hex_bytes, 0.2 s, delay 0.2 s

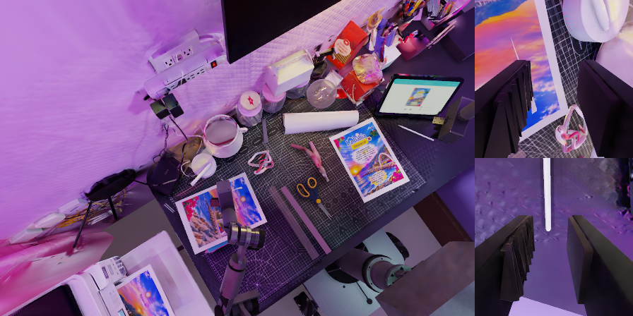R 779 1082 310, 14 99 -7, 43 0 90, 25. L -59 1035 78, -13 88 46, -15 -48 87, 33. Camera 1151, -1 98 19, 100 1 0

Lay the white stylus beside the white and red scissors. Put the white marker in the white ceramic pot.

800800800800800800A9C97B8798437038765D78E3
